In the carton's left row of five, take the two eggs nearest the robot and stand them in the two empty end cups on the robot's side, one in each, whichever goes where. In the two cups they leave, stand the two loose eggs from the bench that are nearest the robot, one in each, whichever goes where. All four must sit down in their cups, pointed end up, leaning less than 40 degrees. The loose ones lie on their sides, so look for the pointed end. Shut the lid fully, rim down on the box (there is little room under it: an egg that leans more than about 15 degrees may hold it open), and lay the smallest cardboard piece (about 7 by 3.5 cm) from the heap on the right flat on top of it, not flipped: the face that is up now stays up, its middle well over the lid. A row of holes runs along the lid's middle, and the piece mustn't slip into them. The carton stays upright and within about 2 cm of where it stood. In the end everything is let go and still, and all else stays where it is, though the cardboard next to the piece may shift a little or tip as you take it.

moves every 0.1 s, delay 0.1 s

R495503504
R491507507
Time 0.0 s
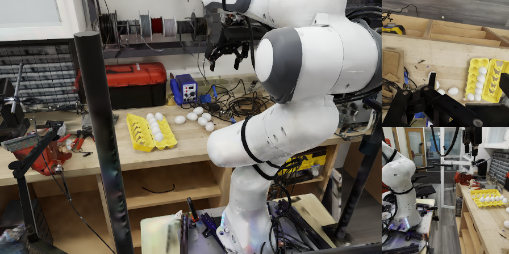C531 R529589493490599513406495467088e555537367

R480514515
R470520521501500499500
R470519520
R468521521
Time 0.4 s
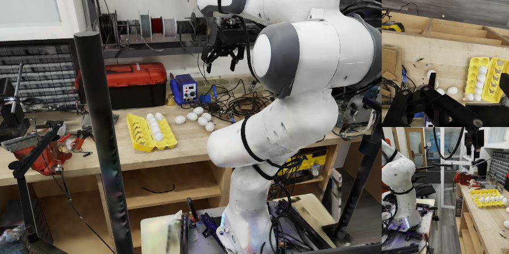C531 R524593497492599514406497466088e554535370

R466521523
R464522525501502501500
R472517519
R471518519
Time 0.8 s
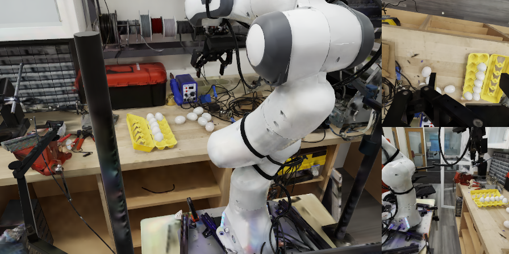C531 R515600503492599514406498466088e552532377

R468518521501502501500
R464520524
R470515519
R469516521500502500500
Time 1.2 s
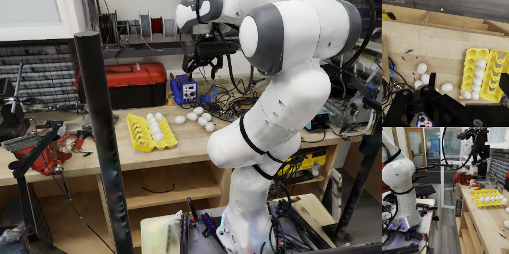C531 R507606508493599515406498467088e549529384

R468515524
R463517528
R470513523
R469514524
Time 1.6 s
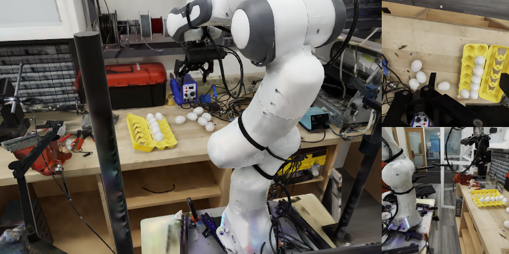C531 R500612514494599515406499467088e546527392

R467515526500502500500
R462517528
R469513523
R469515524
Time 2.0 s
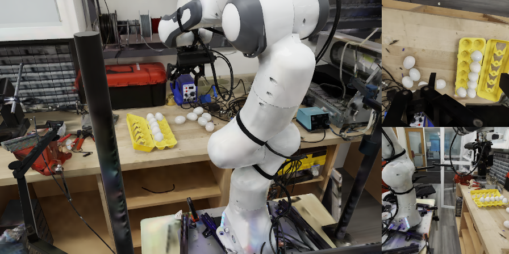C531 R491617519494599515405499468088e542526402

R469516527501501499500
R466518530
R473513525
R472515526502501498500
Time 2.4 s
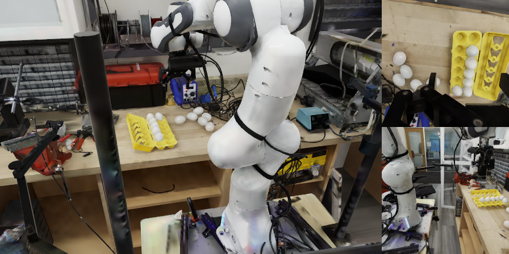C531 R483623525494599515405499468088e538526411

R473514526502502498500
R473513525502502498500
R477510521
R480508520
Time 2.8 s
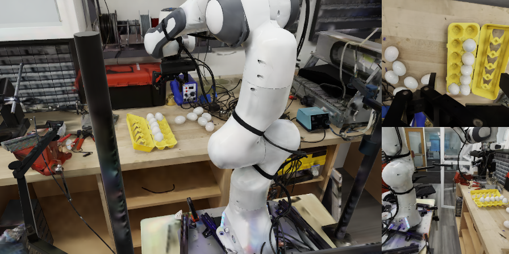C531 R476628530495599515405500469088e535527419

R483506519
R485505517
R486504515
R488503513
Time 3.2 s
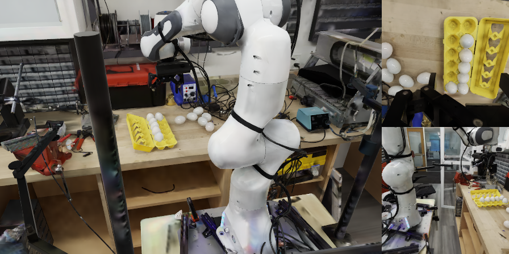C531 R472631533495599515405500469088e532528425

R491501511
R491500510
R491500510
R490501511
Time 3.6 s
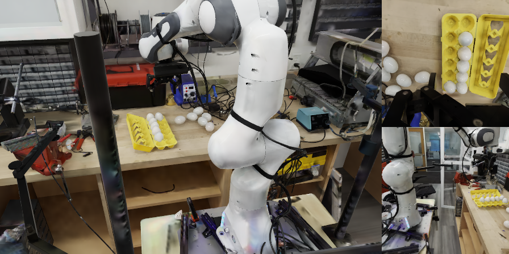C531 R470632535495599515405500469088e531529427

R491501510
R493500509
R495498508
R496497507
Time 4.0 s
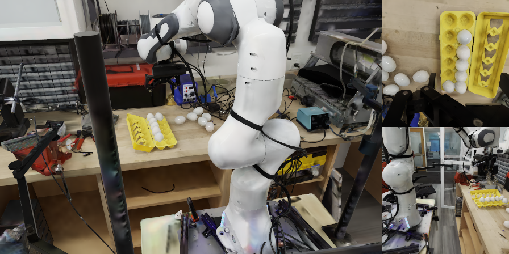C531 R469633536495599515405500469088e530529429

R497496506
R497497504
R498499502
hold
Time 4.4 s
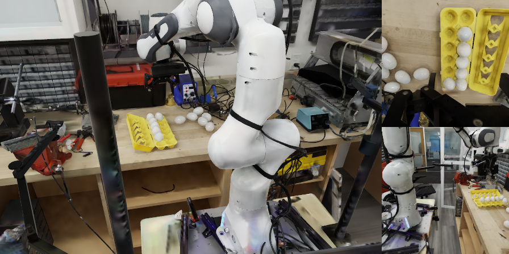C531 R468632537496599517405501470088e530529430

hold
hold
hold
hold
R499507500500500499474
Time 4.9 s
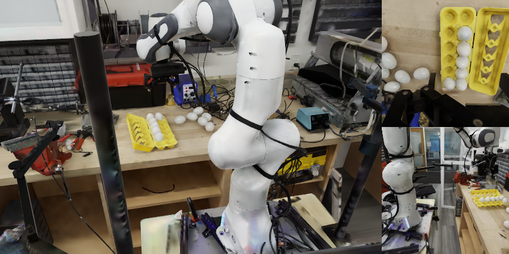C531 R468632537496599517405501470088e530530430

R498514499499500499474
R495528498497500499476
R493539498495500499486
R493540498495500499495
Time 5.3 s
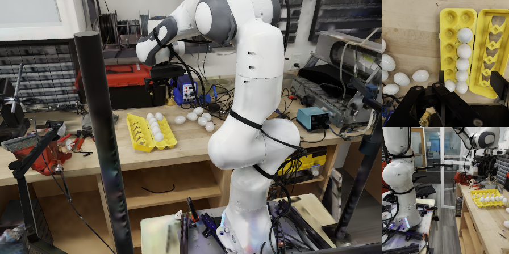C531 R467638537497599514405502470062e529531433

R492543499494500499500
R491544500494500499500
R490545500494500499500
R492535501495500499500
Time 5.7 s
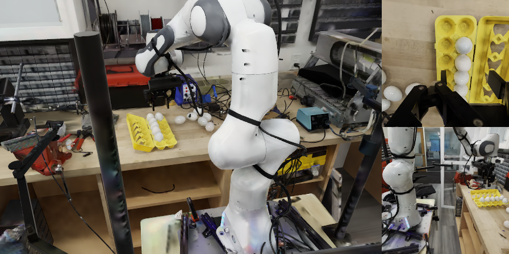C531 R465652536499600508405501470062e526534440

R492536501495500499500
R492538501496500499500
R492543501496500499500
R494533501497500500500
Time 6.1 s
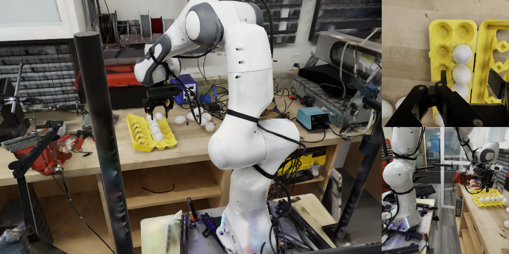C531 R463664535500600503405501469062e522539447

R495534502497500500500
R497533502
R498532502
R499526502
